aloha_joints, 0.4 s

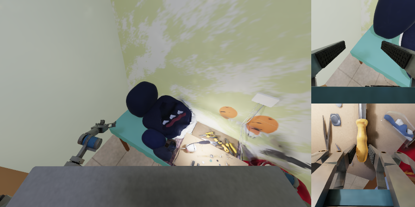R joints 81 -68 -64 -71 25 73 -24, 176 -577 22, 1 0 -100, -15 -99 -1, 34. L joints -79 -90 103 -102 17 45 -19, 570 403 223, 75 1 -67, 2 -100 0, 93. Torso joints 248. Base. Camera 51 -1 1011, 69 0 -73, 0 -100 -1
[-1.386, -1.577, 1.790, -1.778, 0.291, 0.786, -0.326, 0.99, 1.406, -1.191, -1.110, -1.231, 0.440, 1.270, -0.419, 0.36, 0.248, 0.000, 0.000, 0.000]

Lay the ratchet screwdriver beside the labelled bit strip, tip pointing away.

[-1.386, -1.577, 1.790, -1.778, 0.291, 0.786, -0.326, 0.99, 1.395, -1.189, -1.110, -1.279, 0.443, 1.307, -0.409, 0.18, 0.248, 0.000, 0.000, 0.001]
